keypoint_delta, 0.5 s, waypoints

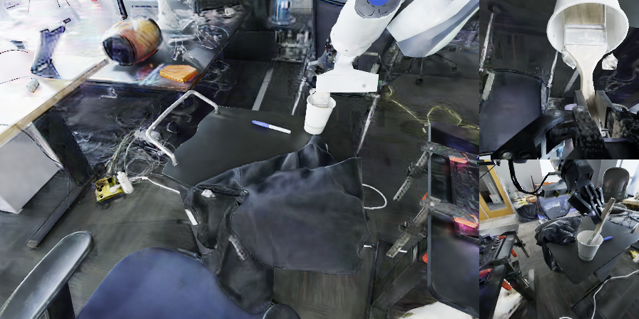R 246 361 725, 6 74 67, -100 2 7, 18. Camera 547, -1 69 72, 100 2 0

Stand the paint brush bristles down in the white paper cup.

R497509505480504498515503496
